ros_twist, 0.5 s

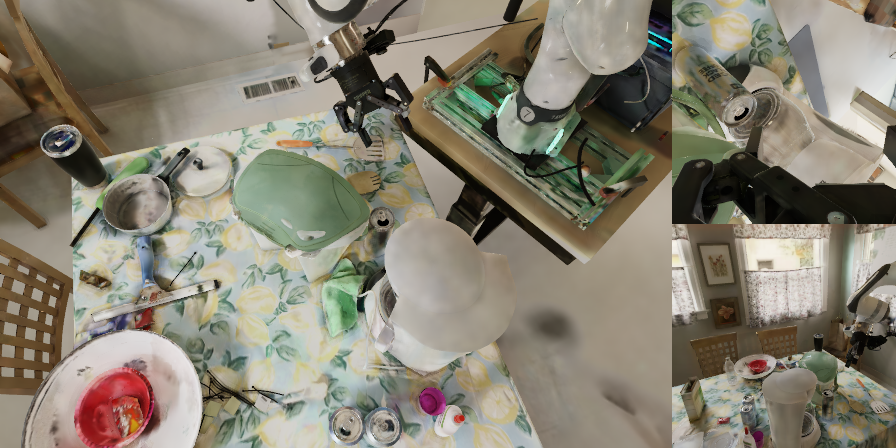R 378 -114 294, -3 74 -67, -52 56 64, 88. Camera 808 215 962, -30 -34 -89, -76 65 1

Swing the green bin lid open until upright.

twist: {linear: {x: 0.012, y: -0.096, z: -0.096}, angular: {x: 0.26, y: -0.61, z: -0.17}}
gripper: {position: 0.088}
